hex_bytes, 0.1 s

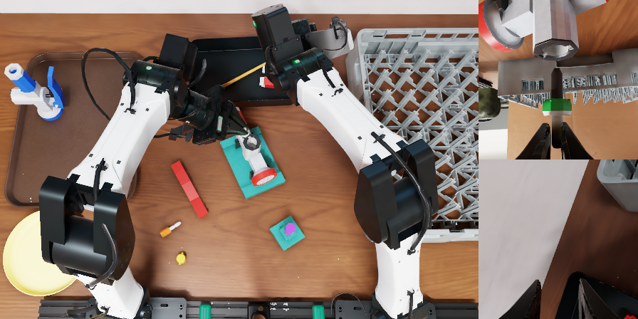R 145 698 522, 40 52 76, 34 68 -65, 24. L 2 714 318, 75 66 -4, 10 -4 99, 6. Camera 898, 0 94 34, 100 0 0

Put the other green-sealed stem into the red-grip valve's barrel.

800800800800800800BB981A809819800800800FFF
